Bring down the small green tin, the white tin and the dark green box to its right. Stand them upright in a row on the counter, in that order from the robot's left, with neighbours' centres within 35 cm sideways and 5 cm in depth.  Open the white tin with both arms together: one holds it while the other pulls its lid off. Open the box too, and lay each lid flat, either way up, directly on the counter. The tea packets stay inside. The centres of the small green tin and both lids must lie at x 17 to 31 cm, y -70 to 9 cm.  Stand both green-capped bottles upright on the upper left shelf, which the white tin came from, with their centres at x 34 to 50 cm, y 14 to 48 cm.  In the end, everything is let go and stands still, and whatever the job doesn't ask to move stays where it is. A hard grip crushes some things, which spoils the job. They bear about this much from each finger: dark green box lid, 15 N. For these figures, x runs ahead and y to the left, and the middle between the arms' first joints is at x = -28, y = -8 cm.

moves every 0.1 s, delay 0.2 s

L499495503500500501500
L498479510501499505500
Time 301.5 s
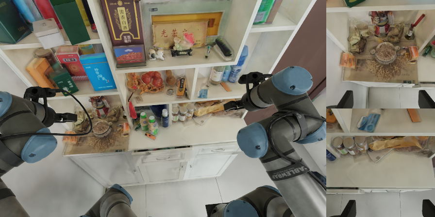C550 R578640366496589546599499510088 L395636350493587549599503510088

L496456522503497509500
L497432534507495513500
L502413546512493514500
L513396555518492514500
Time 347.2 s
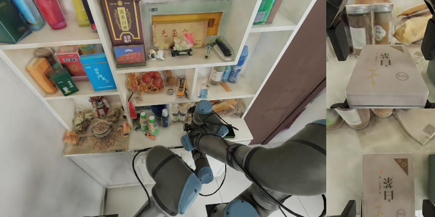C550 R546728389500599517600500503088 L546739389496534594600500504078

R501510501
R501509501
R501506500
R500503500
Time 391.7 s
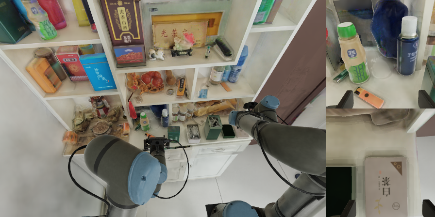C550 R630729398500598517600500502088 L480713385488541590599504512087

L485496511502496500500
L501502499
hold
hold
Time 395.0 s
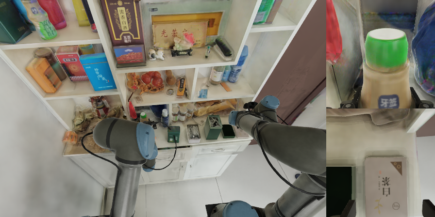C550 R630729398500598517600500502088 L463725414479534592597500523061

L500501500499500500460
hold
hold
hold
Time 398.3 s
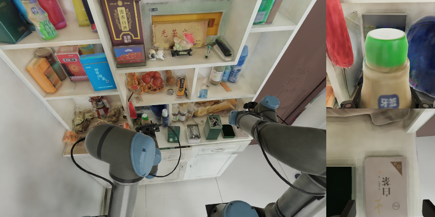C550 R630729398500598517600500502088 L468713401479535591597500523061

hold
L499495500
L497482501
L493465501498499501490
L489448500497499501490
L485437495497499501490
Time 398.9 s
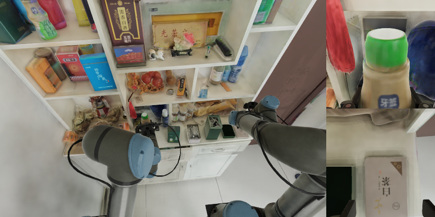C550 R630729398500598517600500502088 L468709401478535591597500523061

L481431488497499501490
L479430480496498501490
L478433473496498501490
L478441469497499501490
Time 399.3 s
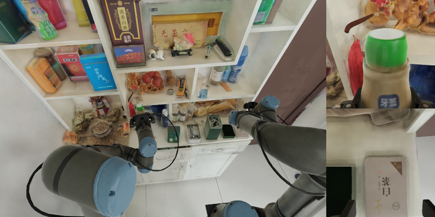C550 R630729398500598517600500502088 L462686398476538589597503524061

L480453469497499501490
L484466473
L490480482
L495492492
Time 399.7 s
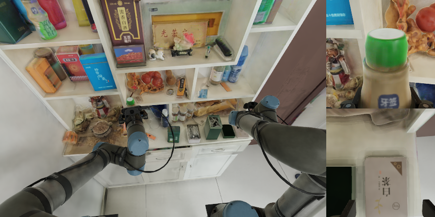C550 R630729398500598517600500502088 L455665387474541587596505526061

hold
hold
hold
hold
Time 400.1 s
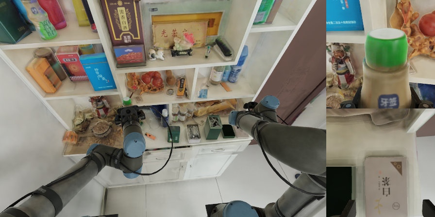C550 R630729398500598517600500502088 L453661384474542587596505526061

hold
L498495504
L492475515501499499490
L481445529503498499490
L469414537505497498490
L458391535506497499490
L449372525507497499490
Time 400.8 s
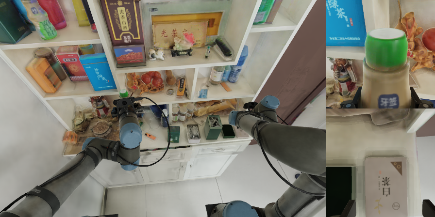C550 R630729398500598517600500502088 L448649391473541587596504528061

L444363510507496500490
L445361493508496501490
L451371478508497502490
L461388469507497503490
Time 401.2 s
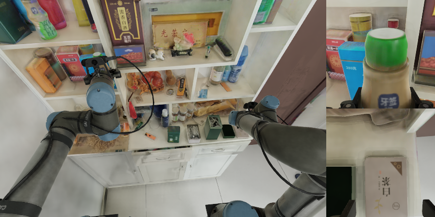C550 R630729398500598517600500502088 L430602398469534589595500532061

L472414468505498502490
L484446477503498501490
L493477489
L499494497
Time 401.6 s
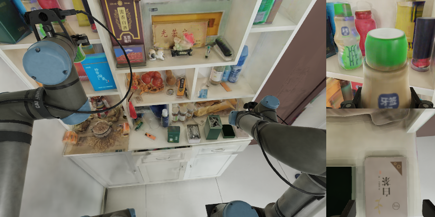C550 R630729398500598517600500502088 L416564388465526590593500536061

hold
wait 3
L499496508499501500490
L495489528497503500490
L489484553495506499490
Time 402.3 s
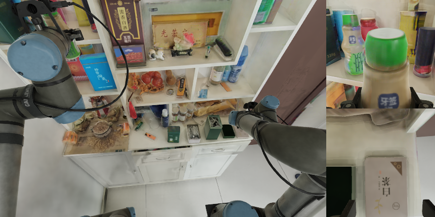C550 R630729398500598517600500502088 L415560387465525590593500536061

L483483568493508498490
L481487565493508497490
L485493546495505498490
L492499522498502499490
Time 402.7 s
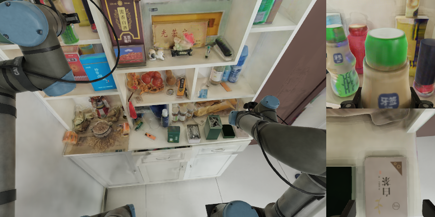C550 R630729398500598517600500502088 L410554408474533591596501528061

L498501506
hold
hold
hold
